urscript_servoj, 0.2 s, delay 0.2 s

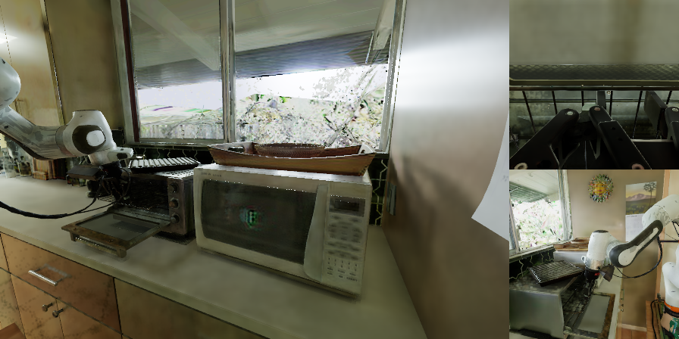R joints 14 -16 15 -140 -3 139 25, 452 233 152, 24 3 -97, -10 100 0, 43. Camera 31 -590 422, 86 47 -18, 48 -88 0
servoj([0.2373, -0.2766, 0.2626, -2.4380, -0.0449, 2.4231, 0.4288])
rq_move(132)

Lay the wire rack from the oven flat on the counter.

servoj([0.2641, -0.2674, 0.2396, -2.4326, -0.0109, 2.3621, 0.3800])
rq_move(254)
